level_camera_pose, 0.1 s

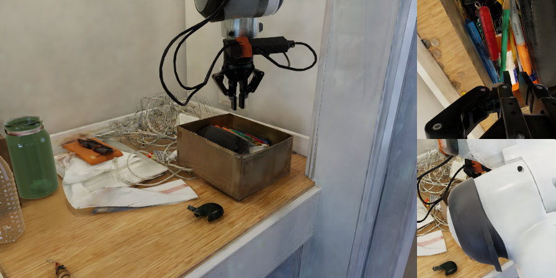R 76 263 859, 1 100 2, -95 2 -31, 17. Camera 424, 0 39 92, 100 0 0
R519566465501600502405502469017

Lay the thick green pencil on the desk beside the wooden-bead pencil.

R518568468500600500405500468017
